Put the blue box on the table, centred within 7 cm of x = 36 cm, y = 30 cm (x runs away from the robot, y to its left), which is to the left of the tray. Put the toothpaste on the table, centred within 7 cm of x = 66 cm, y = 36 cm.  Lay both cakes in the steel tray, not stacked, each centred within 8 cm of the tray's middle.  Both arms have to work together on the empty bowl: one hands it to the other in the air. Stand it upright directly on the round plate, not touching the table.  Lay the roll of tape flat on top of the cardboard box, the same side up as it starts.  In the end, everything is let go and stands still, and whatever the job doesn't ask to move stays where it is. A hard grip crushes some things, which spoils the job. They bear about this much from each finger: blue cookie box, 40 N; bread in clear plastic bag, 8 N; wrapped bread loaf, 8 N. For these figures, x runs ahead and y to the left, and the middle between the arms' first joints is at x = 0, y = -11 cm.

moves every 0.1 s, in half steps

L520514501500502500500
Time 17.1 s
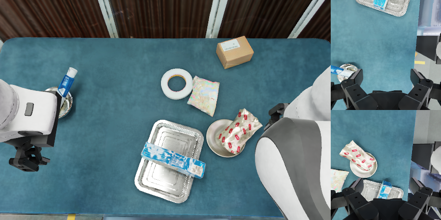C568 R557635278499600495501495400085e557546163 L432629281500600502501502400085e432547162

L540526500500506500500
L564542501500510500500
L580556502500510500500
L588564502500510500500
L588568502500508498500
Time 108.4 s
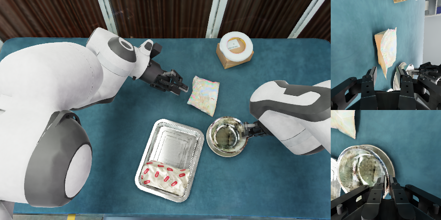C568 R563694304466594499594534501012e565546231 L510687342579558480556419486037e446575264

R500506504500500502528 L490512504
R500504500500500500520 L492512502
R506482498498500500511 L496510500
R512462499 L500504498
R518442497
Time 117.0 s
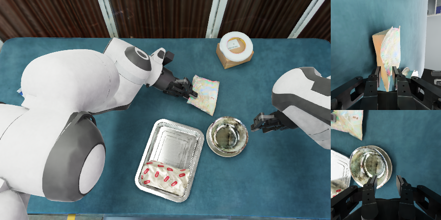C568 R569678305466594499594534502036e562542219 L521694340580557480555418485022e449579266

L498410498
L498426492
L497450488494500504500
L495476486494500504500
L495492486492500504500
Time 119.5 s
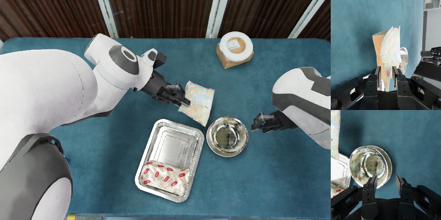C568 R569678305466594499594534502036e562542219 L511679324575561476559421484022e445561252

L438484407508508504500
L440486409508508504500
L440486411510508504500
L442486413510508504500
L442492415510508506500
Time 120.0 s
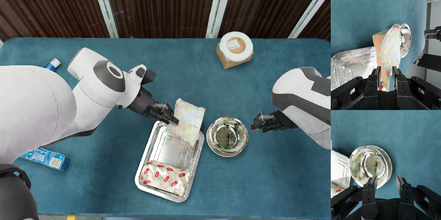C568 R569678305466594499594534502036e562542219 L502677308572563472561423481022e442553242

L440498417512508507500
L449524436512508507500
L458546452512508507500
L473570475510506506500
L484584491508504504500
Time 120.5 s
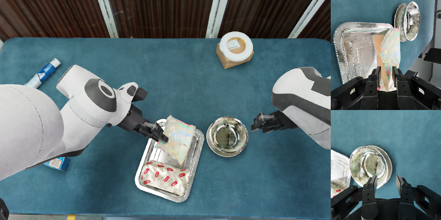C568 R569678305466594499594534502036e562542219 L494682296568567471563426477022e441549237

L494580506508504502500
L501574512506502500500
L507552518506500498500
L511534525506500496500
L513520529508500496500
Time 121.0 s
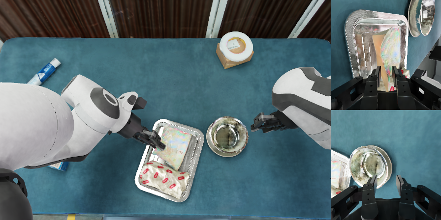C568 R569678305466594499594534502036e562542219 L492691293566569469565427477022e442552242

L513512529508498496500
L513510529508498496514
L513512527508498496514
L511512523506500496511
L507512514
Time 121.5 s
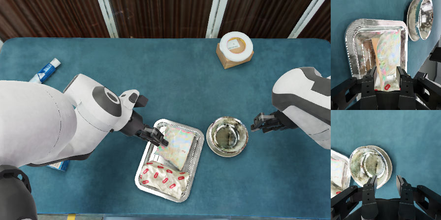C568 R569678305466594499594534502036e562542219 L493692296567569472564427474036e442553243

L489496514
L475480513
L459462516
L447446516
L444438510
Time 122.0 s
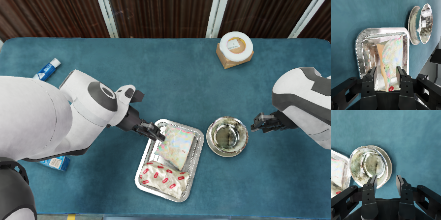C568 R569678305466594499594534502036e562542219 L490690301568569474563427473036e441554244

L444432506
L458444496
L473458487494502502500
L485472481492500504500
L491480478492502504500
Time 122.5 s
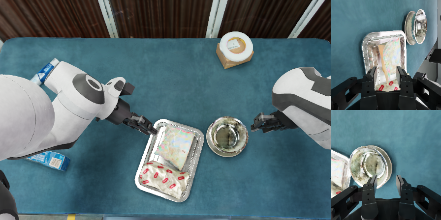C568 R569678305466594499594534502036e562542219 L485685304569568475562427472036e438552241

L491482478492502504500
L491482478492502504500
L491482482494500504500
L493486486
L495490488
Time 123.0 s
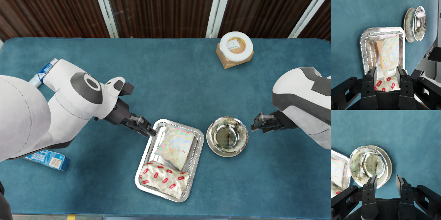C568 R569678305466594499594534502036e562542219 L484683302568568472563427474036e438551240

L496496490
L500500494
hold
L502504502
L502504504
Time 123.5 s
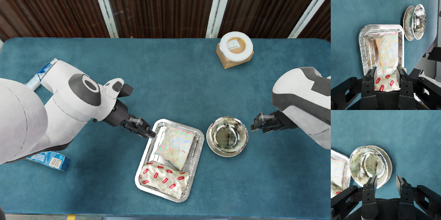C568 R569678305466594499594534502036e562542219 L484682300567568472563427474036e438550238

L502504504
L502504504
L502504504
L502504506
L500504506
L500504506
L500504506
L502504506
L502504504
L502504504
L502504504
L502502504
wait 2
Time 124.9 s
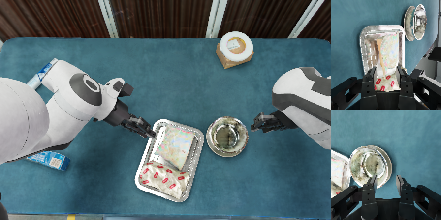C568 R569678305466594499594534502036e562542219 L484683301567569472564427474036e438550239

hold
hold
hold
hold
hold
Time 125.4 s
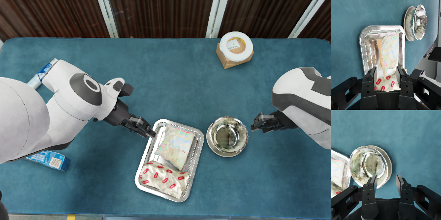C568 R569678305466594499594534502036e562542219 L484683301567569472564427474036e438550239

hold
hold
hold
hold
hold
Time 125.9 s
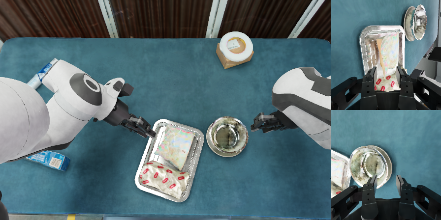C568 R569678305466594499594534502036e562542219 L484683301567569472564427474036e438550239

hold
hold
hold
hold
hold
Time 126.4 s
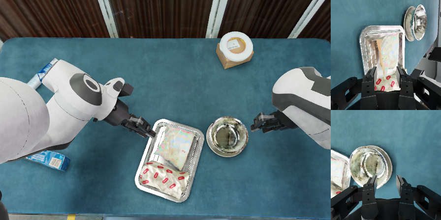C568 R569678305466594499594534502036e562542219 L484683301567569472564427474036e438550239

done
